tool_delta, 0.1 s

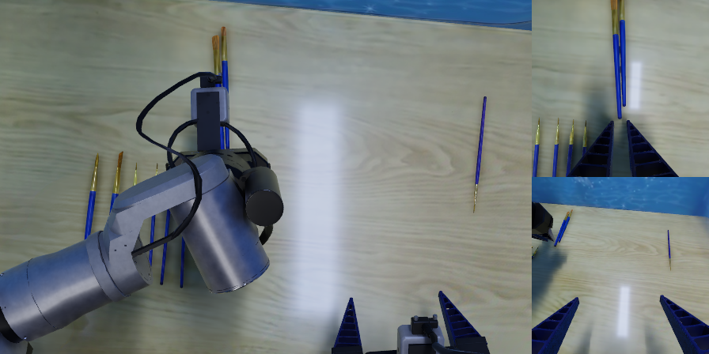R 153 848 -16, -5 57 82, 100 -1 7, 103. L -58 934 170, -3 91 42, 100 0 6, 18. Camera 971, 0 99 15, 100 0 0

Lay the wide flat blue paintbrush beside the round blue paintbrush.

L495500520500500499500
